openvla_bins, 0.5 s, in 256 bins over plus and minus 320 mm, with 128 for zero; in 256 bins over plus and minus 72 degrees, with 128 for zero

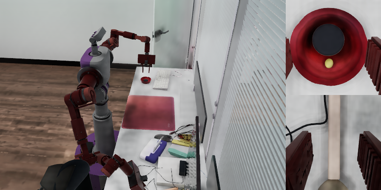R 7 512 1375, 43 70 58, 21 54 -81, 31. L 29 -223 2370, -5 98 21, -99 -7 9, 49. Camera 1264, 0 -83 -56

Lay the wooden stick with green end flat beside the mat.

129 141 136 128 128 129 69 128 128 128 128 128 128 134
